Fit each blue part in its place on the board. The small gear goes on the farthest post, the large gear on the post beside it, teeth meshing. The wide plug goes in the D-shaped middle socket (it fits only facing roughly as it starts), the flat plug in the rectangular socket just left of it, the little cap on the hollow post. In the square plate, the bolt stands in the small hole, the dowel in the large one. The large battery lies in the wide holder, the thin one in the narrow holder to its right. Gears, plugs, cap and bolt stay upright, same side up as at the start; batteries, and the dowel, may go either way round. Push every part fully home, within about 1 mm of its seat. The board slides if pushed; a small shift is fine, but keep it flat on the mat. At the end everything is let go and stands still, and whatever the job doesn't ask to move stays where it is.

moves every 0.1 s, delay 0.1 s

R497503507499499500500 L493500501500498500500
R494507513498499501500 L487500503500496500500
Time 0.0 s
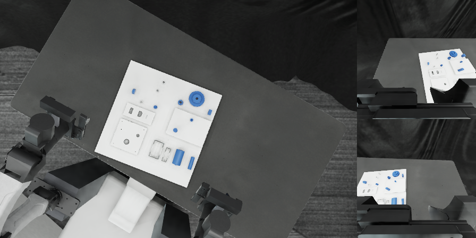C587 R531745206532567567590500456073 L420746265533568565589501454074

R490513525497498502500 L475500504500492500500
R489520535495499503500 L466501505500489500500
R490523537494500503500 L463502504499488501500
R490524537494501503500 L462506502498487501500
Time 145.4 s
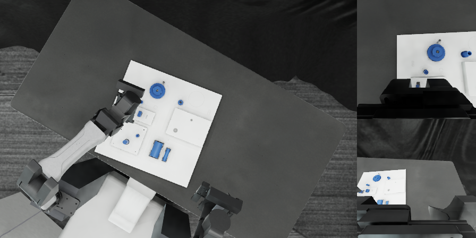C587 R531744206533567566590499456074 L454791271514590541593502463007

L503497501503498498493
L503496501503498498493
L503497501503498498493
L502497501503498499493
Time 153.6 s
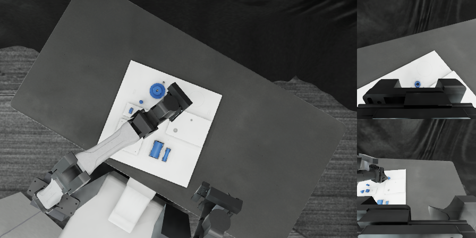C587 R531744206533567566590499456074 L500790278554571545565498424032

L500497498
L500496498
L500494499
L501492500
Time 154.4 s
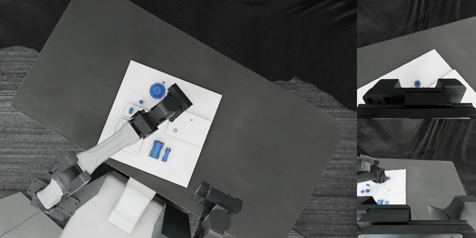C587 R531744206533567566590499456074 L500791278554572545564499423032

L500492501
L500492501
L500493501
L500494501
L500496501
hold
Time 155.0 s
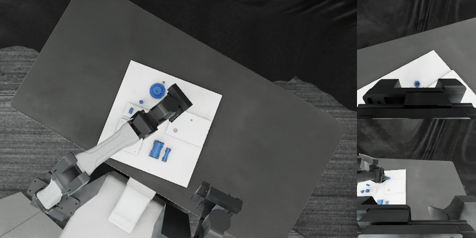C587 R531744206533567566590499456074 L500790278555571545564499423032

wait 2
L502503503
L504505505
L504505505
L506507506
L506512506
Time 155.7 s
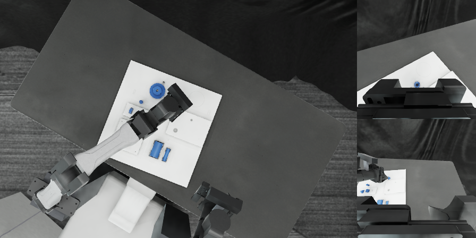C587 R531744206533567566590499456074 L501788278555570546564499423032

L506517507
L504521505
L503525504498500503500
L502526503498500504500
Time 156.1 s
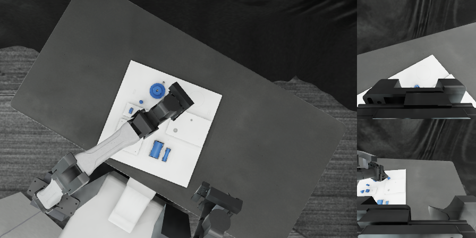C587 R531744206533567566590499456074 L503787279557568546564499423032

L502523503499500503500
L502520503
L501518503
L501518503
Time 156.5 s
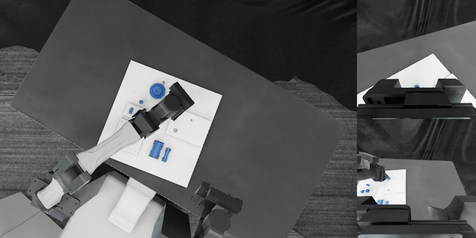C587 R531744206533567566590499456074 L503788279556569546564499423032

L501519503
L501517503
L500511502
L500502502
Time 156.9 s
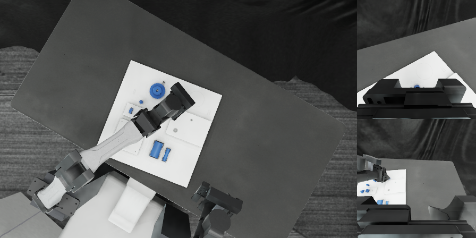C587 R531744206533567566590499456074 L503794279554571545564500423032

L502495502
L502494502
L501495501
L500498501
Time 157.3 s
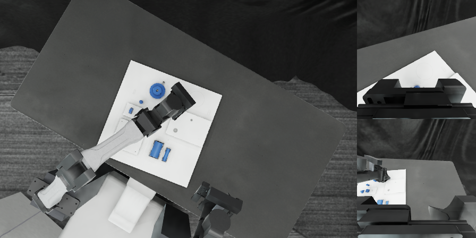C587 R531744206533567566590499456074 L503794280555570545564500423032

hold
hold
L499499499500500500468
L499499499500500500468
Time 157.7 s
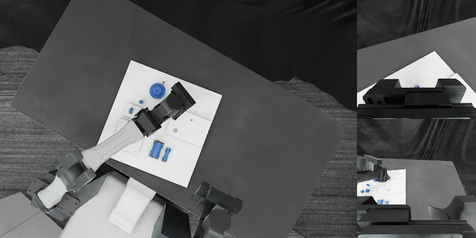C587 R531744206533567566590499456074 L503793280555570545564500423025

L499499500500500500482
L499499499500500500488
L499499499500500500488
L500499499499500500488
L501487501501500498490
L503475502503500496490
L504462502504500494490
L505449503506500492490
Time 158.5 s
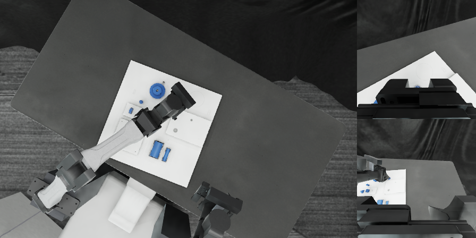C587 R531744206533567566590499456074 L503793280555570545564500423013

L494447512505500493490
L484452521503500496490
L473467530501500499490
L465481535499499502490
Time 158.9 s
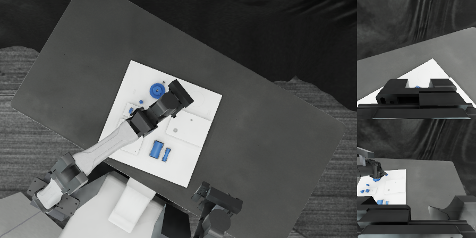C587 R531744206533567566590499456074 L503781284559565549564500423013

L466491526497500504490
L471498519496501504490
L478502514497503504490
L483506511497504503490
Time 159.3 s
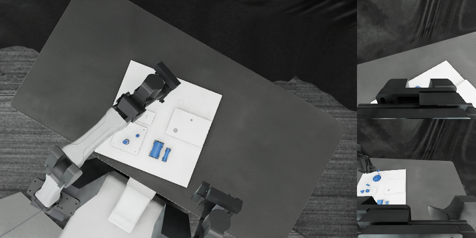C587 R531744206533567566590499456074 L491778296556566551567501426013

L489508505496504503490
L491513504496503503490
L491518504496502503490
L492523503496501503490
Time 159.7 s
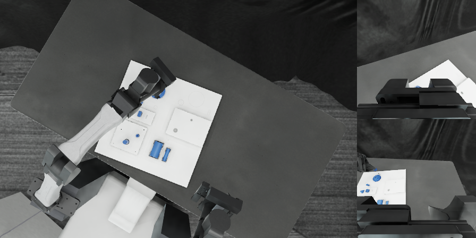C587 R531744206533567566590499456074 L488777299556566550565502424013

L492525502495501503490
L494526500495501503490
L496528499496501503490
L497529498496501503490
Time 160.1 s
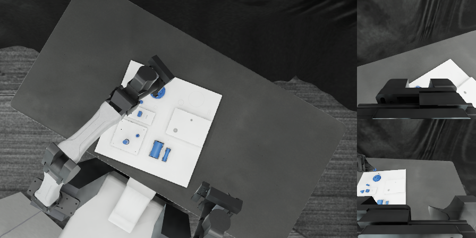C587 R531744206533567566590499456074 L487778300556567549565501424013

L498527497496501503490
L498528497496501502490
L498528497496501502490
L498526497496501502490
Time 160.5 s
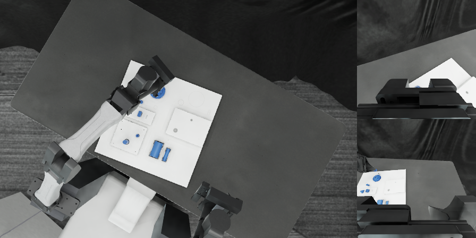C587 R531744206533567566590499456074 L487781300556567549565502424013

L498523498496501502490
L498521498497501502490
L498520498497501502490
L498520498497501502490
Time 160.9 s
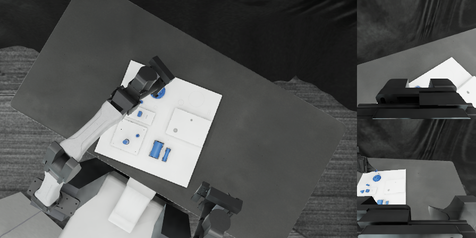C587 R531744206533567566590499456074 L487781300556567549565502424013

L497521497496501502490
L497520497496500502490
L497515498497500502490
L498506499
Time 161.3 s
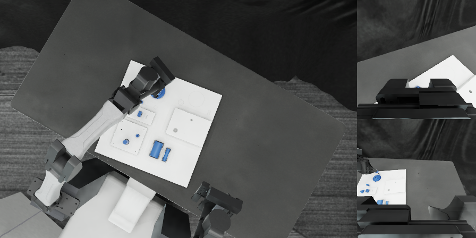C587 R531744206533567566590499456074 L487786299555569547564501423013

hold
L500495500
L500496500
L500496500
L500496500
L500496500
L500496500
L500496500
L500496500
L500496500
L500496500
L500496500
L500496500
L500496500
L500497500
L500497500
L500501500
L500504499499500500490
L499508499498500501490
L499511499
L500514499
L501516500
L501517500
L501520501
L501523501
L502524501
L502524501
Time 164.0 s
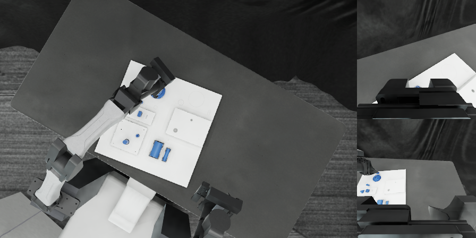C587 R531744206533567566590499456074 L486788299555570546564500423013

L501524501
L501524500497500502490
L501524500497501502490
L501524500497500502490
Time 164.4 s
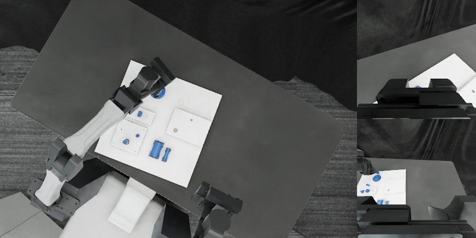C587 R531744206533567566590499456074 L486788299555570546564500423013

L501522500498500502490
L501517501
L500510501
L500503501
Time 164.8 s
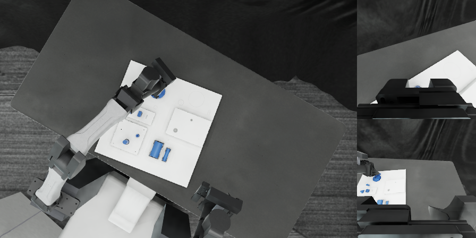C587 R531744206533567566590499456074 L486793299554572545564500423013

hold
hold
L501499500500500500519
L501498501500500500519
L500498501500500500518
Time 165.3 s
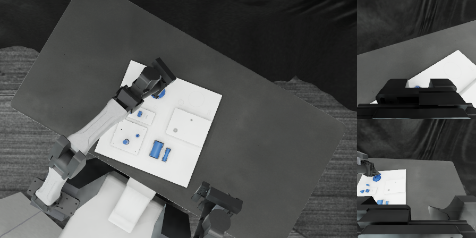C587 R531744206533567566590499456074 L486794299554572544564500423032

L501497501
L502482503503500497500
L504470505505500495500
L504459505506500494500
L505449505508500493500
L502439491507497494500
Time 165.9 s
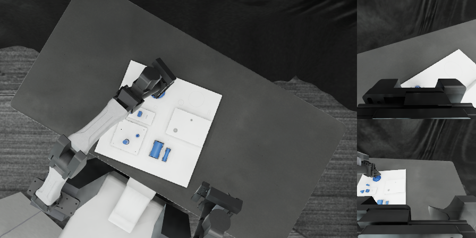C587 R531744206533567566590499456074 L487794299554572544564500423032

L499430476505494495500
L495436463503492497500
L493451453501491499500
L491470449499491501500
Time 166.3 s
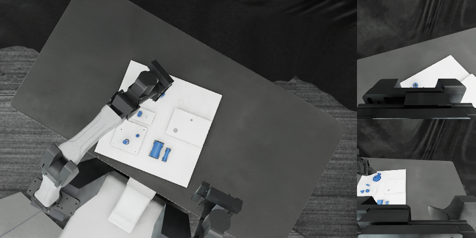C587 R531744206533567566590499456074 L486781294554568549567500426032

L489486463498492502500
L486489466498491502500
L485486464498490501500
L482480458499488501500
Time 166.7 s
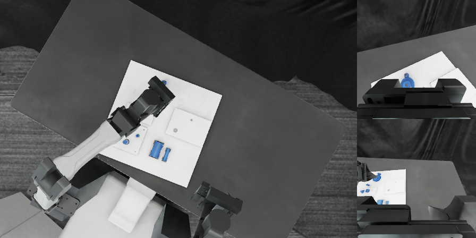C587 R531744206533567566590499456074 L484780280548572549572500430032

L488474468500491499500
L491473465501491499540
L488477464500490499540
L481483456498489501529
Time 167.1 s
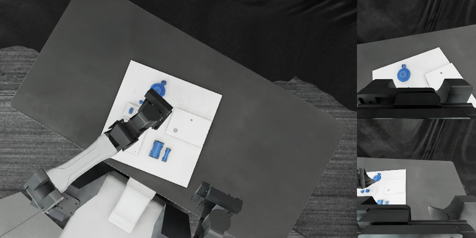C587 R531744206533567566590499456074 L482776269544573552576500435066

L484485465498491501508
L485483465498491501500
L484483464499490501500
L479484456498489502500
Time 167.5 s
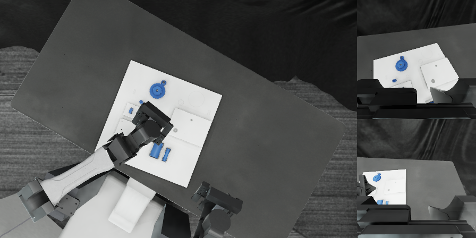C587 R531744206533567566590499456074 L481775259540575552580499440074

L482485464499491501500
L483485464499491500500
L481486464498490501500
L478487458497488502500
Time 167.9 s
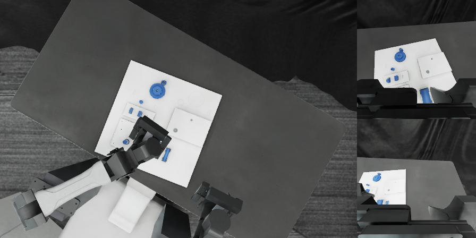C587 R531744206533567566590499456074 L478773248536577553583499445074

L481487466498491501500
L480487464498491501500
L478487463498489501500
L477487461498489501500
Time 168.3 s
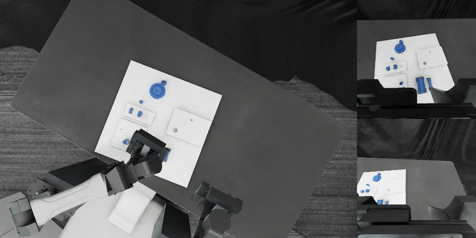C587 R531744206533567566590499456074 L475772235530580552588499452074

L479488466499491501500
L480489471499491501500
L480490477499491501500
L481490480500492501500
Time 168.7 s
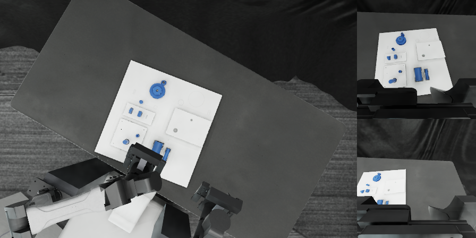C587 R531744206533567566590499456074 L473771226526581552590499456074

L484488482500493500500
L486486484501495499500
L488486488501495498500
L490485492502496498500
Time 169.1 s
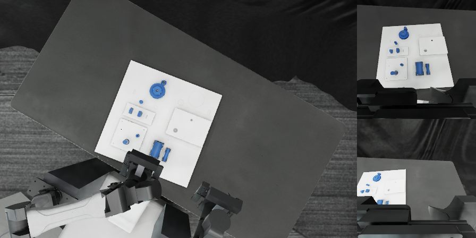C587 R531744206533567566590499456074 L471771220521583552592501461074

L491485493502496498500
L491485492502497498500
L492484491501497497500
L493484491501497497500
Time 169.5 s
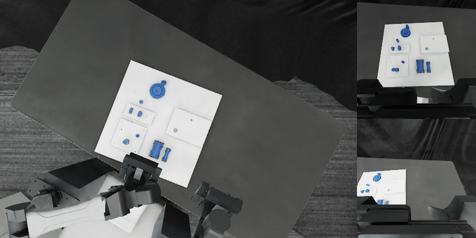C587 R531744206533567566590499456074 L469771218519583552593502463074

L494483494502498497500
L495483497502498496500
L496483499502499496500
L496483500502499496500
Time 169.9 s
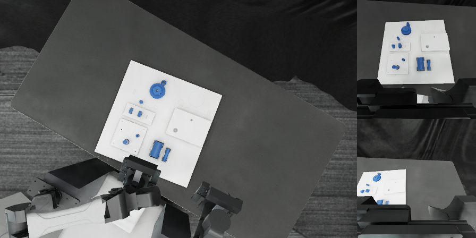C587 R531744206533567566590499456074 L469771216518584551594502465074

L496483500503499496500
L496483500503499496500
L497485500502500496500
L498492500
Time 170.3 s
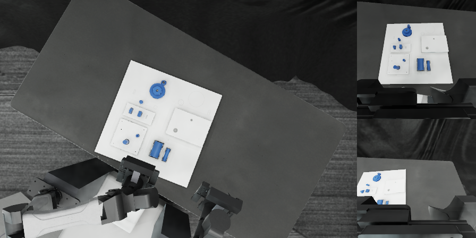C587 R531744206533567566590499456074 L468768216520583553594500465074

hold
L499503500
L499504500
L499503500
L499503499
L500503499
L500503499
L500503500
L500503500
L500503500
L500503500
L500503500
L500503500
L500502500
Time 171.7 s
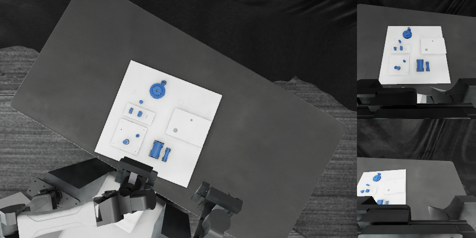C587 R531744206533567566590499456074 L468766216521582553594498465074

hold
hold
hold
hold
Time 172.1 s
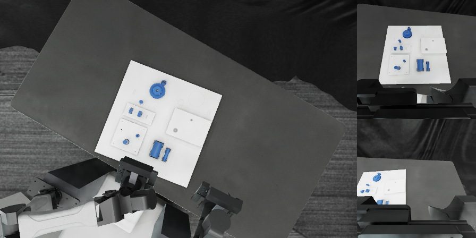C587 R531744206533567566590499456074 L468767216521582553594499465074

hold
hold
hold
hold
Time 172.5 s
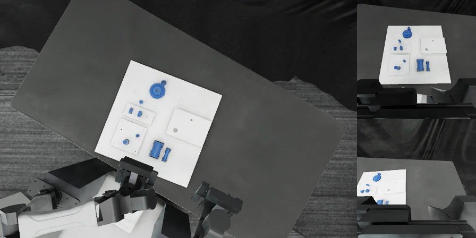C587 R531744206533567566590499456074 L468767216521582553594499465074

hold
hold
hold
hold
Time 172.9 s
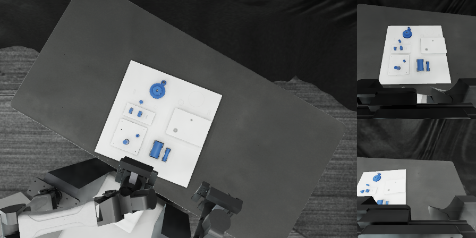C587 R531744206533567566590499456074 L468767216521582553594499465074

done
